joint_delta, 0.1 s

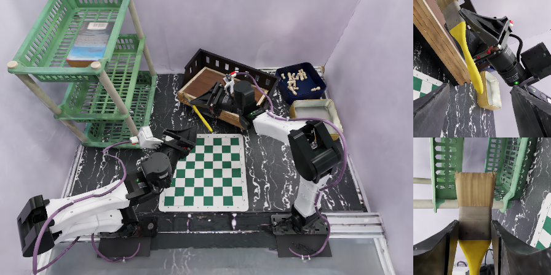R joints 30 107 68 27 -31 73, 391 58 214, 46 87 -18, 9 -25 -96, 37. L joints -62 53 30 19 -49 -64, 240 83 258, 98 -20 -3, -7 -48 87, 70. Camera -183 15 948, 50 1 -86, -1 -100 -2

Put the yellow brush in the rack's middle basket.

R532529535516514578463 L476486480470438335501
